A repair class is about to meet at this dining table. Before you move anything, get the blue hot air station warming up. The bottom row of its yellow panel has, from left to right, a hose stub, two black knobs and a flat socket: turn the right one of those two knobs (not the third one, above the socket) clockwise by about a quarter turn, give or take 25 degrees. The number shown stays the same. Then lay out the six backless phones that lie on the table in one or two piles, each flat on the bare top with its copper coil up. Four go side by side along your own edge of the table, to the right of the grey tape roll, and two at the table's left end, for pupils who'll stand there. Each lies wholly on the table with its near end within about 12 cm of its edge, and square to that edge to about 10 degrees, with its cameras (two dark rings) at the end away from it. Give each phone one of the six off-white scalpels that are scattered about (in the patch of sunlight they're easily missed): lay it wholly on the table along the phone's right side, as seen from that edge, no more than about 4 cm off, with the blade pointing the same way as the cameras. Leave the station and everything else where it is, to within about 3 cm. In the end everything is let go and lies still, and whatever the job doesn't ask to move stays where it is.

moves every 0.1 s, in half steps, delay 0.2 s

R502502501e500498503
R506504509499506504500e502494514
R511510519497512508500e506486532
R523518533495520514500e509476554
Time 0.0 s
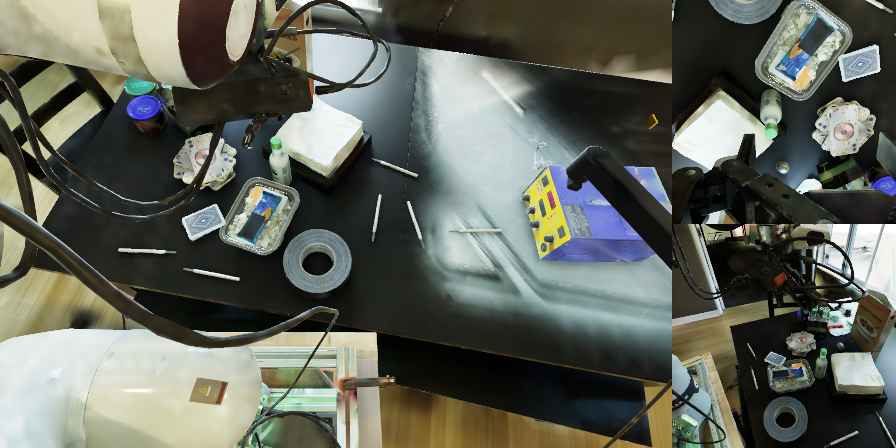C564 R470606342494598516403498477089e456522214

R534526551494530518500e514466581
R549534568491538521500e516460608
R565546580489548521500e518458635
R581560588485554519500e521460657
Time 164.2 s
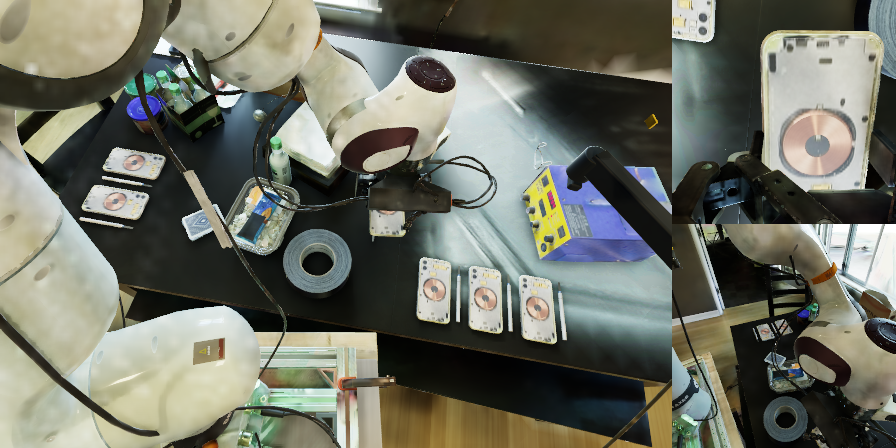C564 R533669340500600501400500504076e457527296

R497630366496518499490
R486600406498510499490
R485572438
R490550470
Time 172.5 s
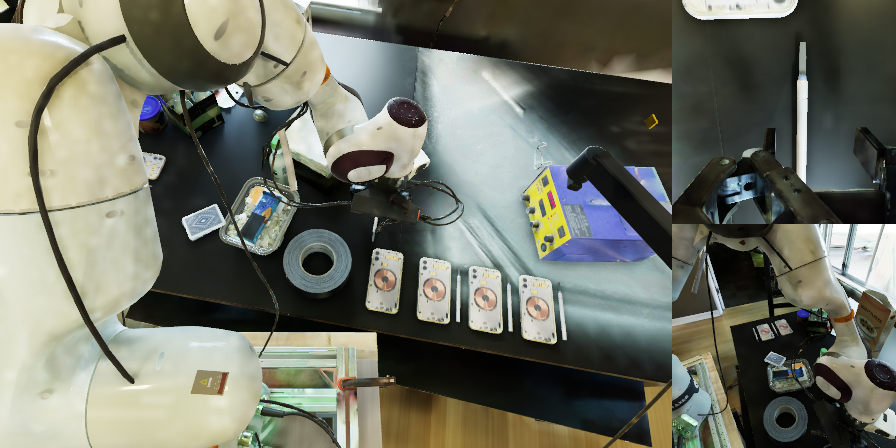C564 R530698354498600499402498520061e461548318

R515522507502498494500
R515520507504498495500
R515520507504498495500
R515520507504498495500
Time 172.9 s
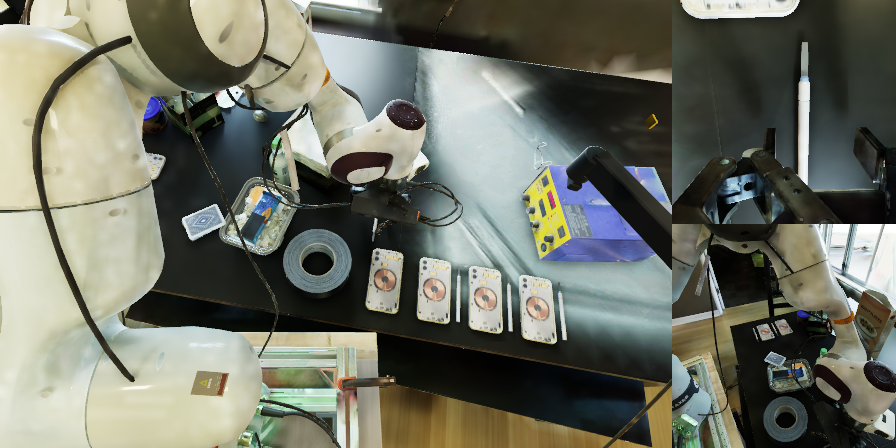C564 R530699354498600498402498520061e461550318

R512518504
R509514502
R506508502
hold
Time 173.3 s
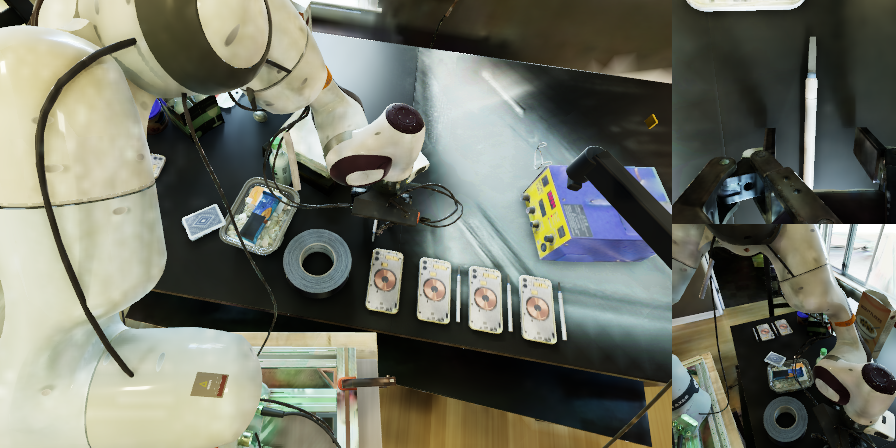C564 R532701354500600500402500519061e462551319

hold
R499496502
R497496500
R497496498
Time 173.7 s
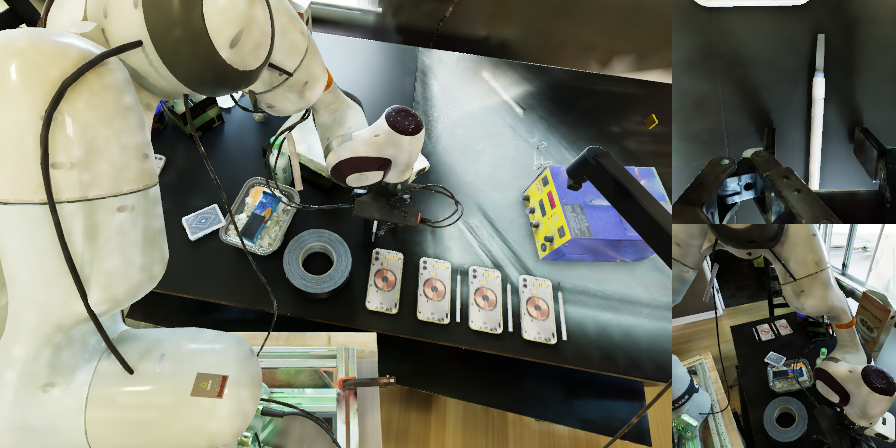C564 R532702355500600500402501519061e462552320

R497496498
R497496498
R497496498
R497496498
R497496498
R497496498500500500460
R497496498500500500460
R497496498500500500460
R497498498500500500460
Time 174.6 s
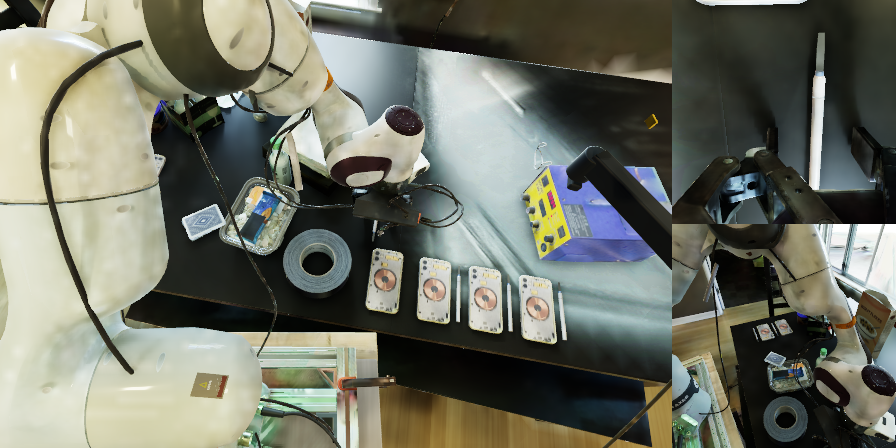C564 R532702355500600500402500519048e462552320

R496496495499500502462
R496496492499500502472
R496496492497500500481
R496496492497500500491
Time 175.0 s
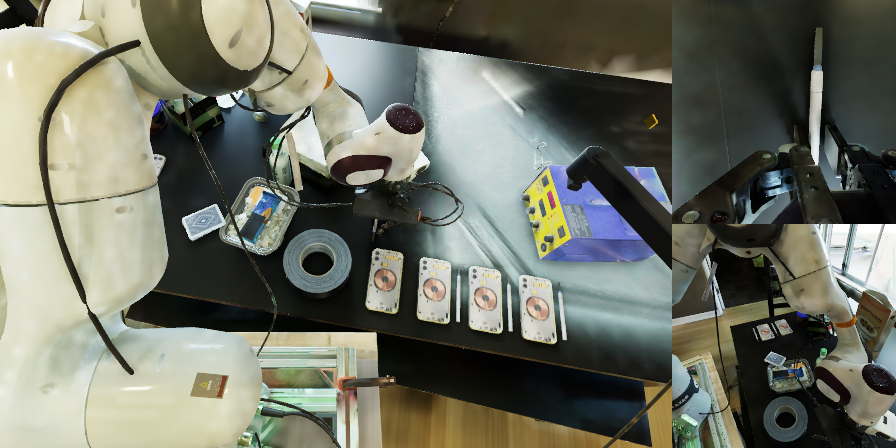C564 R532702355500600500402500519014e462552320

R498496493499500502493
R498496493499500502493
R498496493499500502493
R498496493
R496496495
R497496498
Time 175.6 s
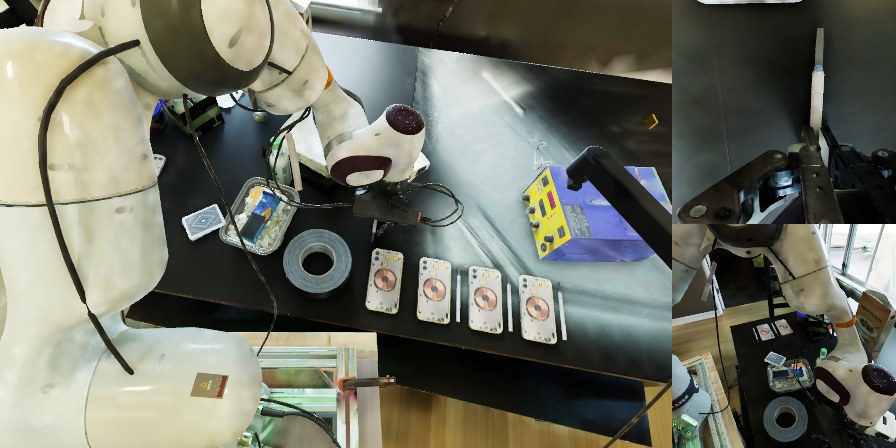C564 R532702355500600500402500519008e462552320

R497498500
R497490500
R497484500
R499470494
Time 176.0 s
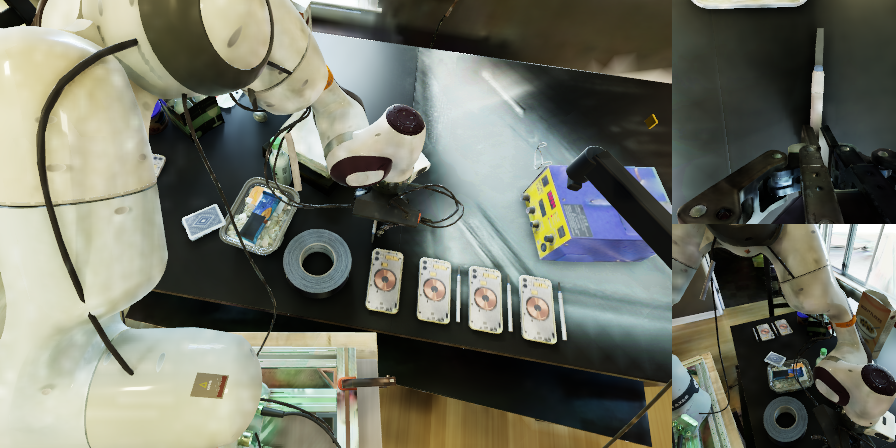C564 R532701354500600500402500519008e462551319

R500456490
R504454475498520499493
R506456462498542499493
R509466449498576499493
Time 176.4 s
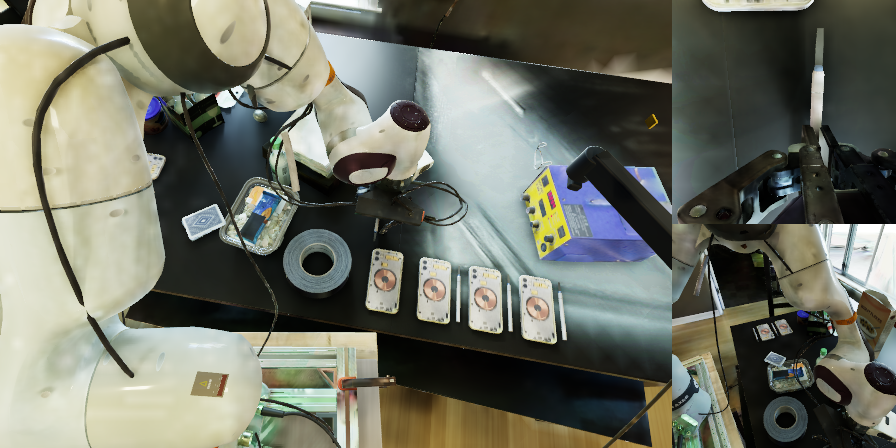C564 R533697353500600501402500520008e461548317

R510476445497600500493
R511484443498616499493
R514490445498622499493
R515494448500626497493
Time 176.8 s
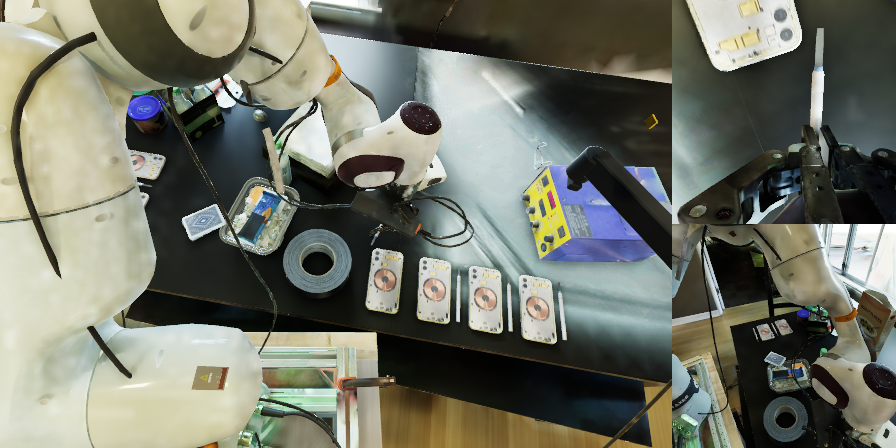C564 R536692346499600500415500552008e460545315

R517496448500628497493
R522498449500628497493
R525502448498628496493
R527504448498628496493
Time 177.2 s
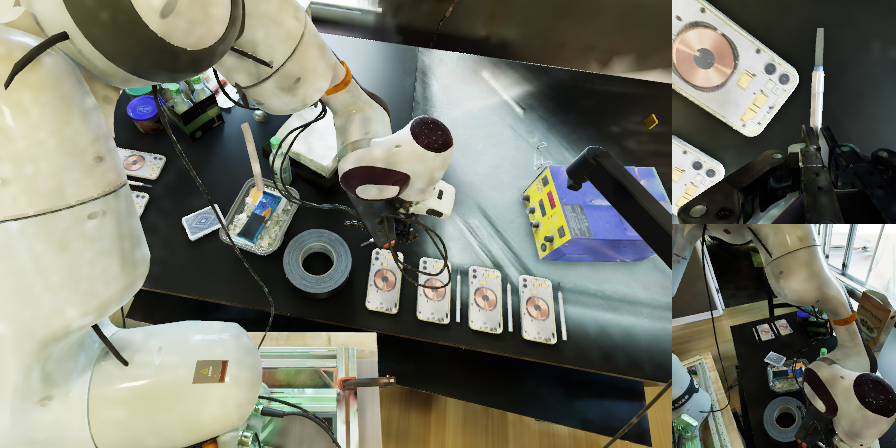C564 R537690336498600500462499592008e458544314

R530506448496628495493
R533508447495628494493
R534510446494628495493
R536512447494628495493
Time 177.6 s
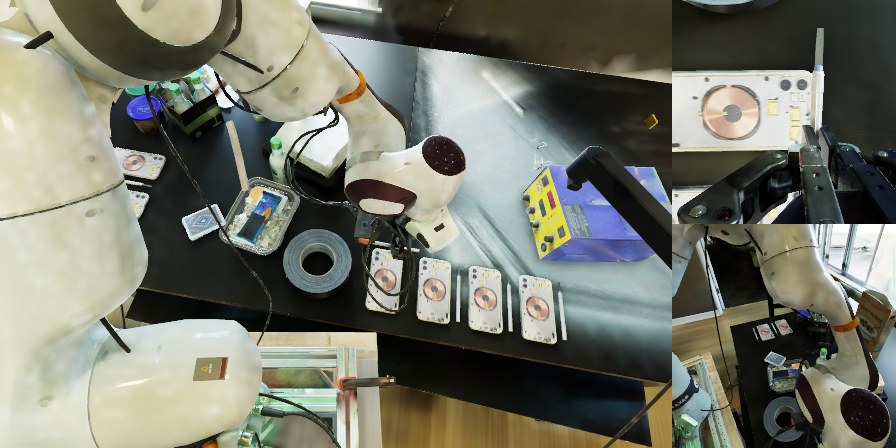C564 R540690327497600502525499597008e458544315

R536512447494626495493
R537512448495626494493
R537514448495626494493
R537516452495622494493
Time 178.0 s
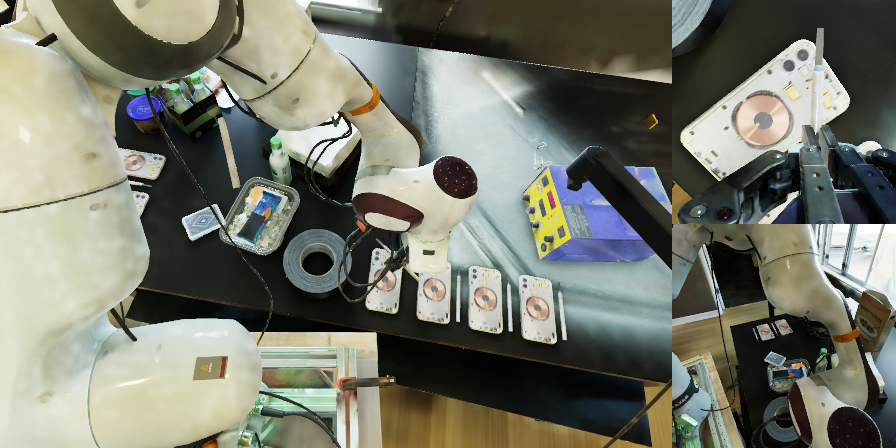C564 R543691317497600501583501556008e458546317

R537518455495618496493
R533520470495594496493
R532520482496572495493
R528528493498544496493
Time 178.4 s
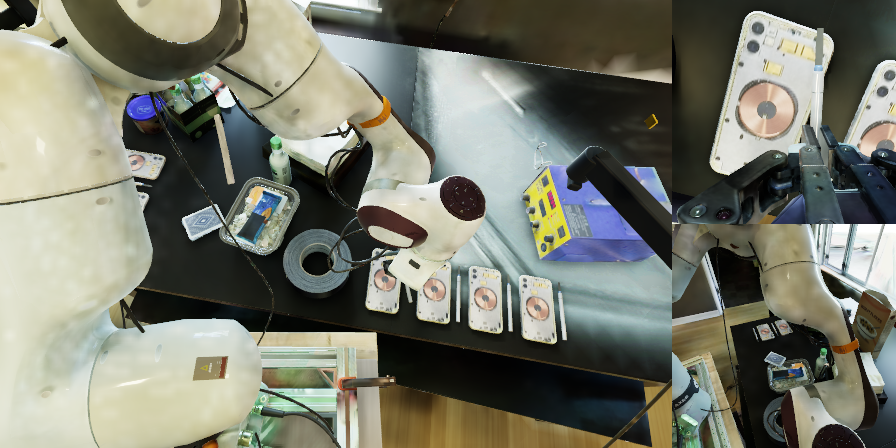C564 R545692310498600501600502508008e458549318

R525534504499526494493
R524536508498514496493
R524538511498508496493
R529532512498506496493
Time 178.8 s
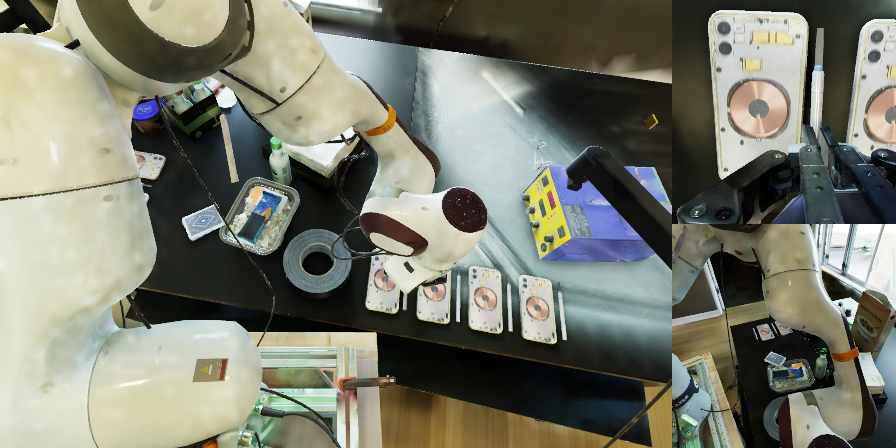C564 R545694307498600501599502486008e459552320

R530528513499504494493
R530520513499504494493
R529516512499504494493
R527514513499504494493
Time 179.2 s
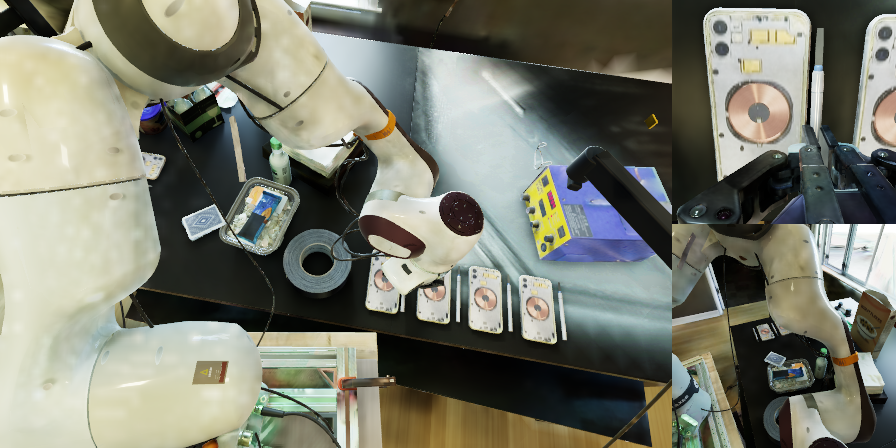C564 R545697307498600500599502484008e460554321

R527514513499504494493
R524514511
R519512505
R510508500
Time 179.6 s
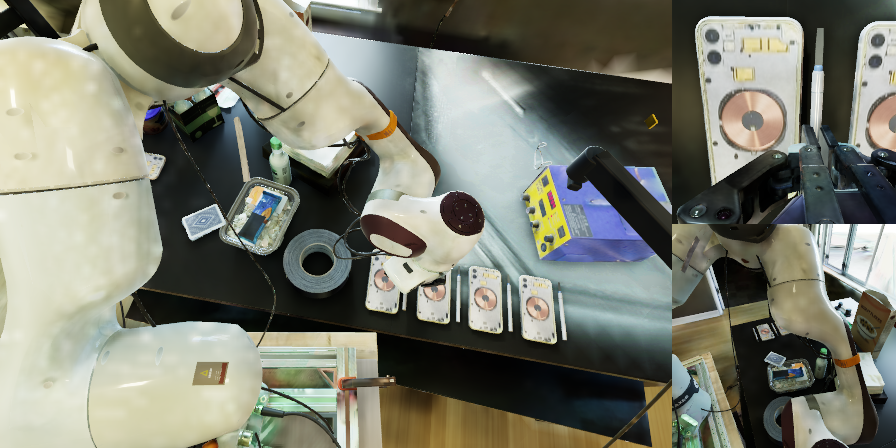C564 R547698308499600501599501484008e461555322

R504502498
hold
R499494502
R498494503
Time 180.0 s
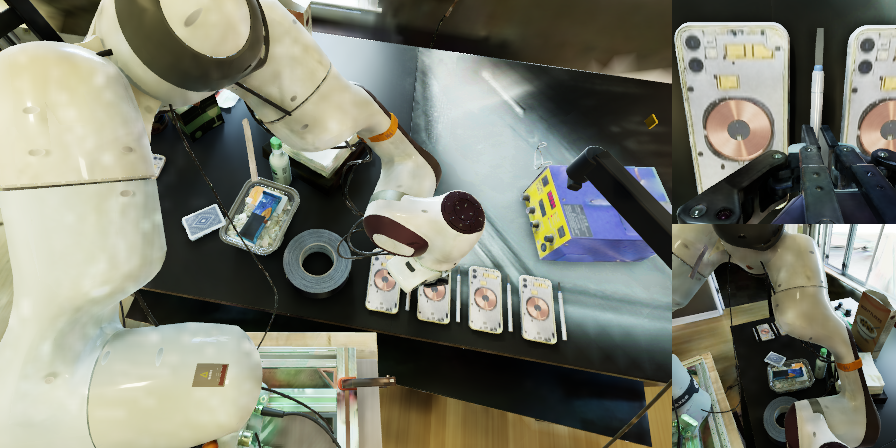C564 R549700308500600499598500483008e461558323

R498494503
R496494502
R496494502
R496494502
R496494502
R496494502
R496500502
R497506500
R498508499
R498512499
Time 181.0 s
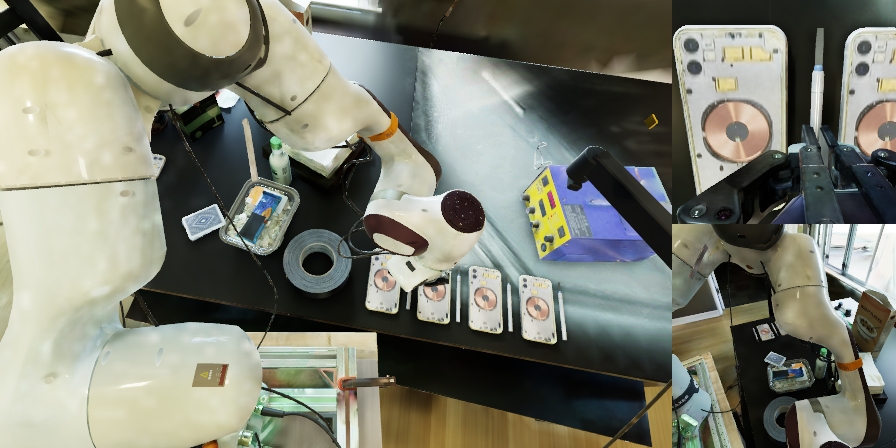C564 R549699309500600500598500483008e461558323

R500510497500500500514
R501510496500500500513
R501508496500500500513
R501508496
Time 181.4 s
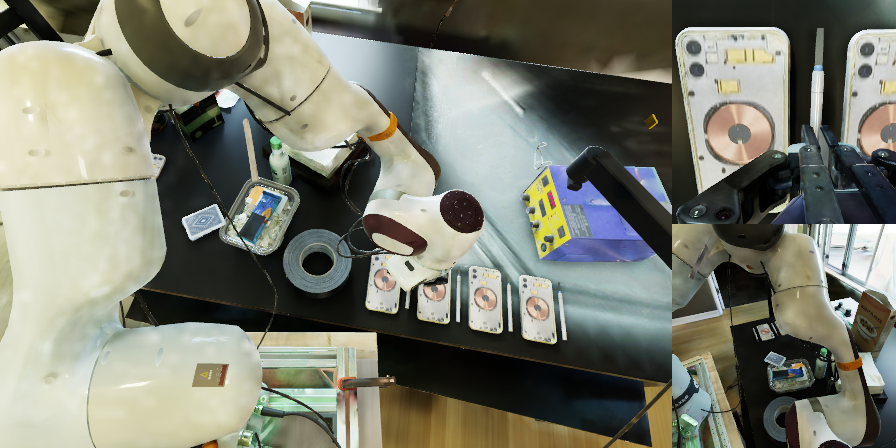C564 R549700309500600500598500482017e461558323

R501508496
R501508496
R502508494
R502506494
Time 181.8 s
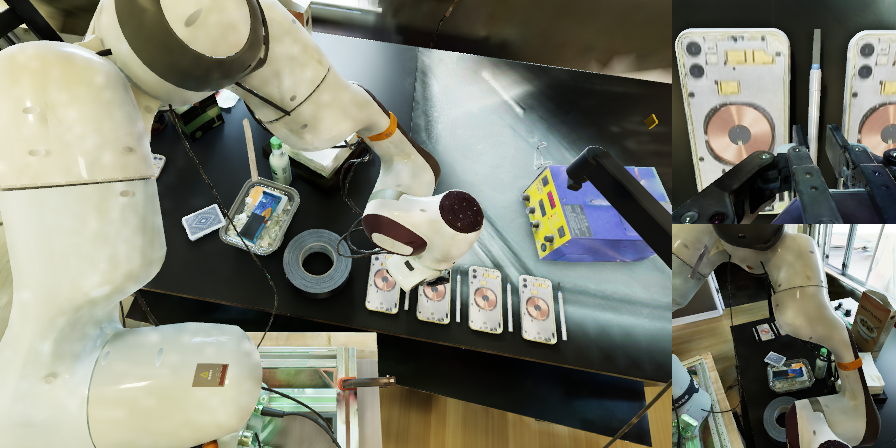C564 R549700309500600500598500482021e461558323

R504506495
R502504497
R504502498
R503484500
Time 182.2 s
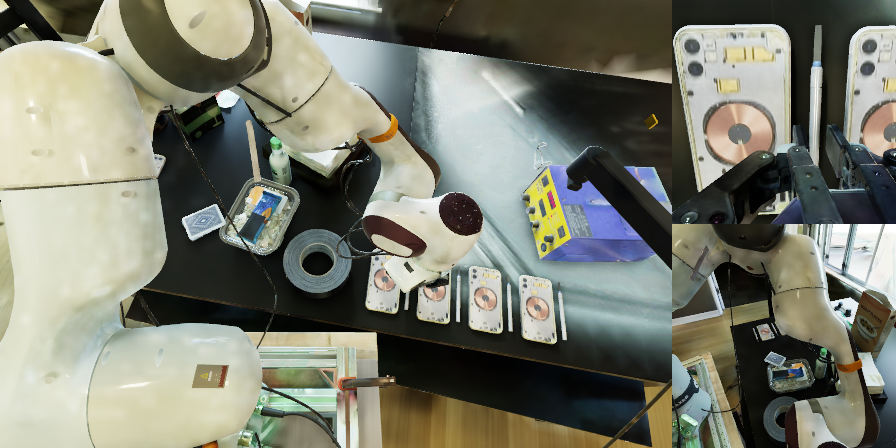C564 R549700309500600500598500482021e462558323

R504468501
R512430507
R518394516
R537380541500498503517
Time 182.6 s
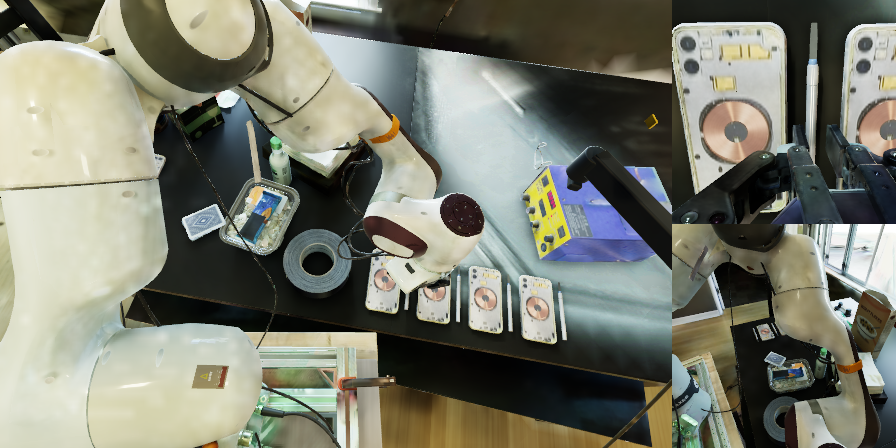C564 R550699308501600500598499482021e462557323

R551382562502502507517
R568400575502502507537
R586416579502504507527
R596430579500504507540
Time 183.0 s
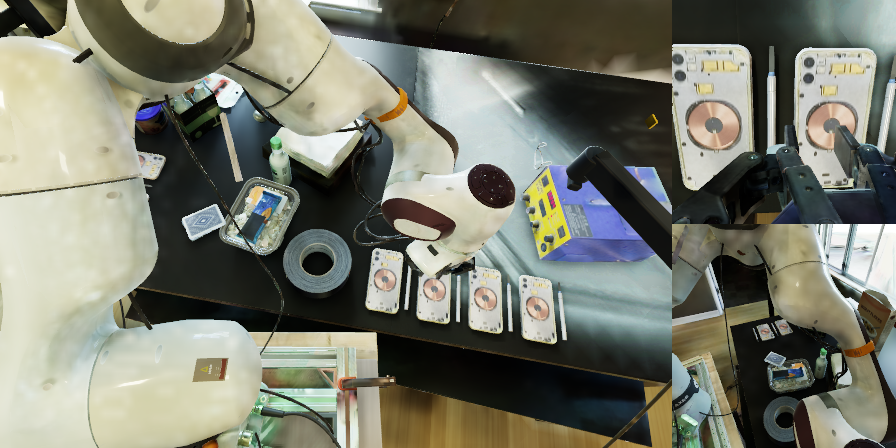C564 R559685313503600500599497484037e460552320

R601440575497504508532
R597450564495504506530
R588462553491504506520
R560478536491504506511
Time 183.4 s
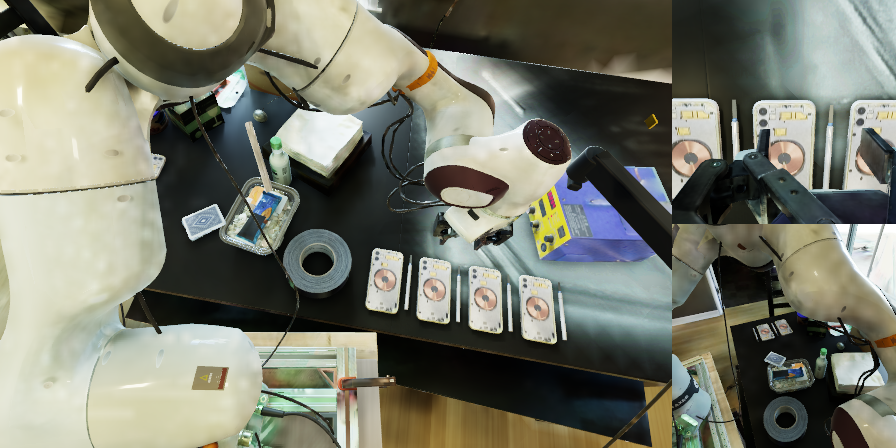C564 R573673325502600504599498484073e466552319

R539490525489502504500
R515500514488502506500
R500506507488502506500
R493506502491502506500
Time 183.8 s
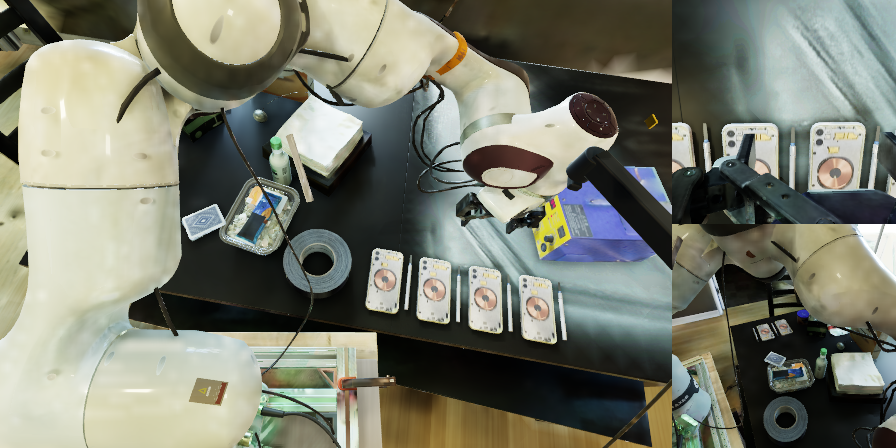C564 R584668331502600505599498484089e473555319

R492504501491502506500
R490502500491504506500
R492502501491504506500
R493500502494502505500
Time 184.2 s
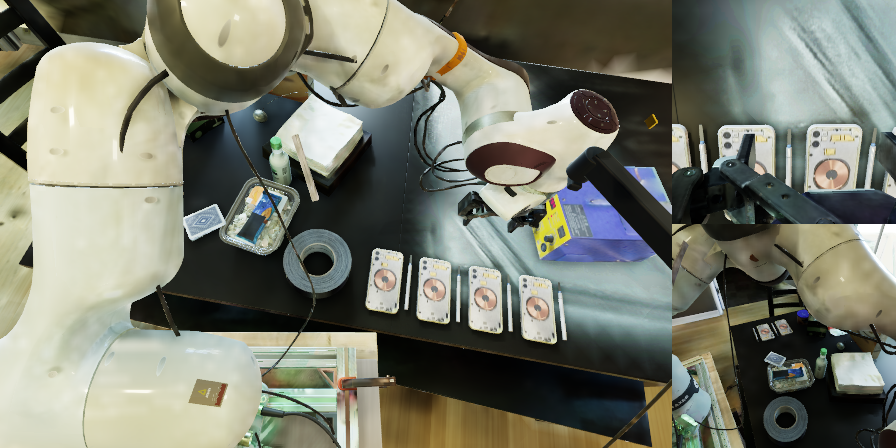C564 R584669332502600503599498484089e473556320

hold
hold
hold
hold
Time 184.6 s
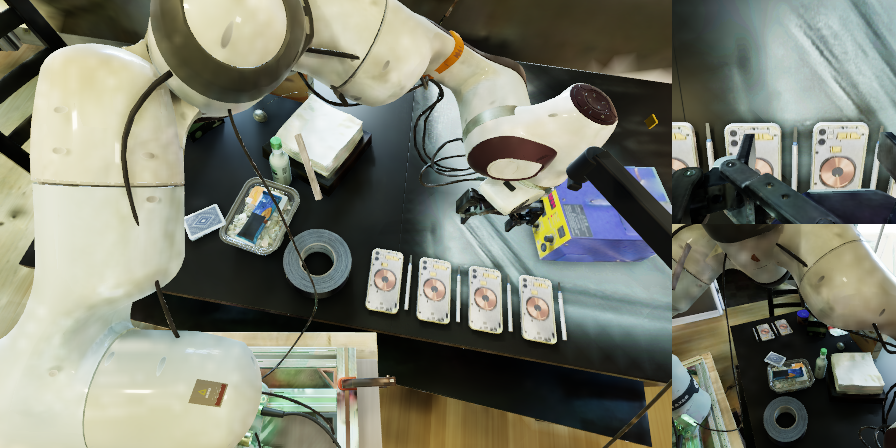C564 R583669332500600500599500483089e474557320

hold
hold
hold
hold
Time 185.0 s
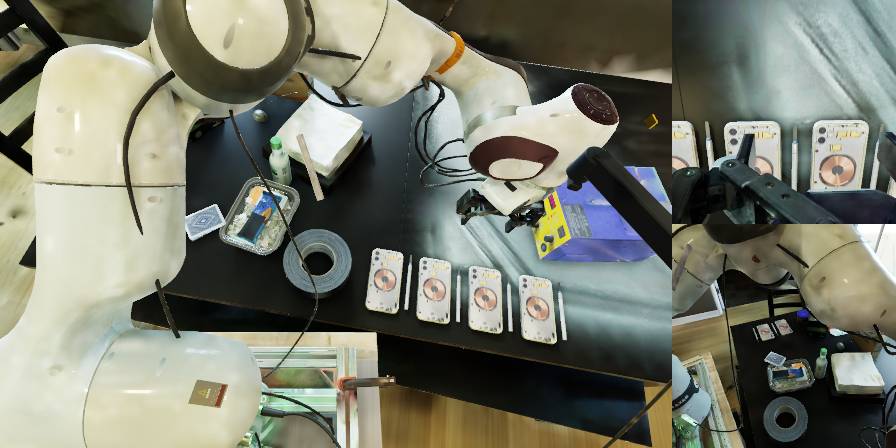C564 R584669332499600500599500483089e474557320

hold
hold
hold
hold
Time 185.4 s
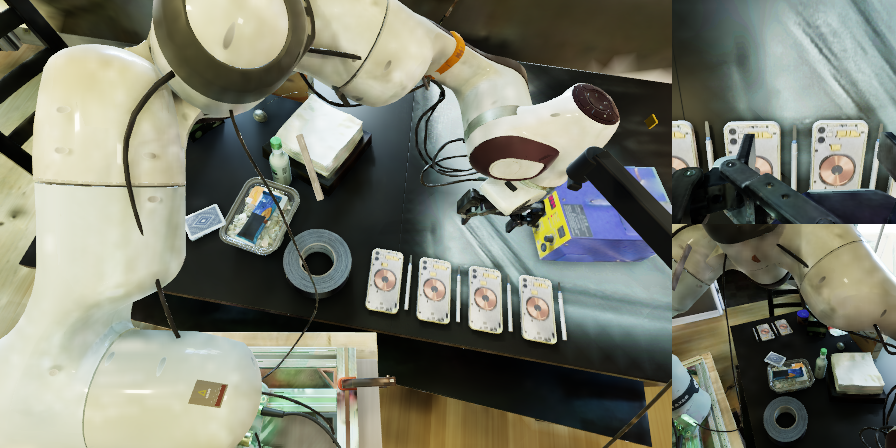C564 R584669332500600500599500483089e474557320

hold
hold
hold
hold
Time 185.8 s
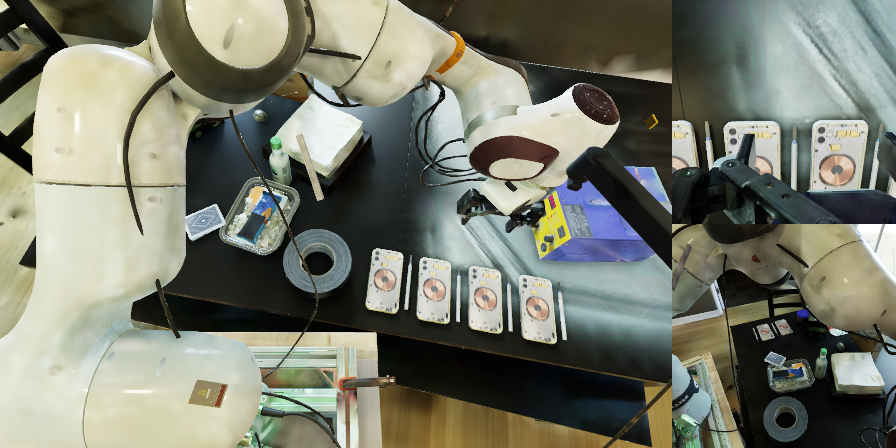C564 R584669332500600500599500483089e474557320

hold
hold
hold
hold
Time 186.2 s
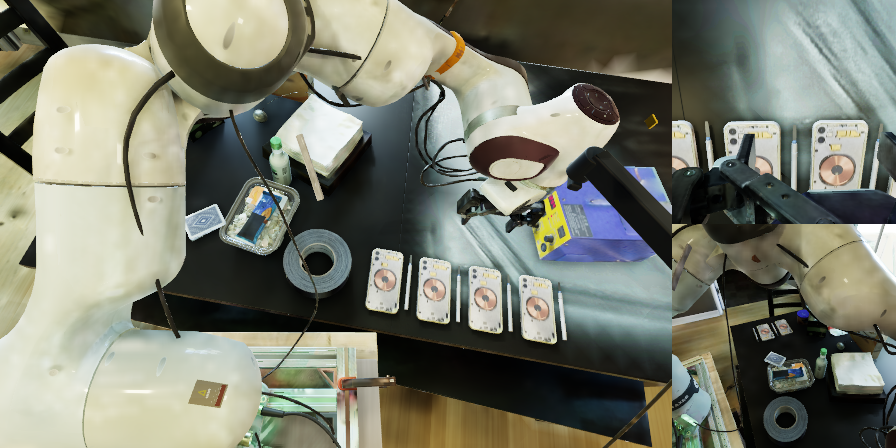C564 R584669332500600500599500483089e474557320

done
